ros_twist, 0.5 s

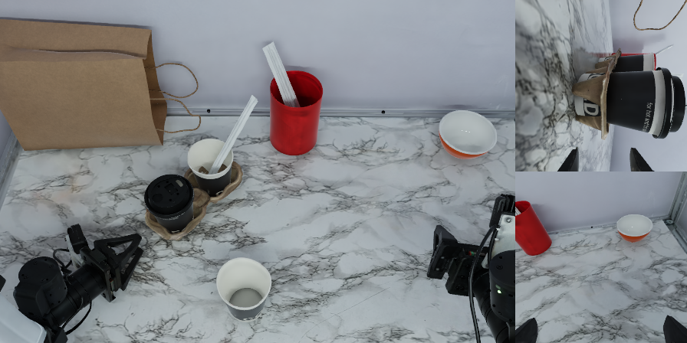R 336 -287 215, 91 -1 -41, -7 -99 -12, 94. L 389 251 56, 77 -60 -22, 17 -13 98, 40. Camera 2 0 864, 57 3 -82, 3 -100 -2

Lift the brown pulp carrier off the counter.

right_twist: {linear: {x: 0.000, y: 0.000, z: 0.000}, angular: {x: 0.00, y: 0.00, z: 0.00}}
right_gripper: {position: 0.094}
left_twist: {linear: {x: 0.035, y: -0.021, z: -0.012}, angular: {x: 0.00, y: -0.01, z: -0.01}}
left_gripper: {position: 0.040}
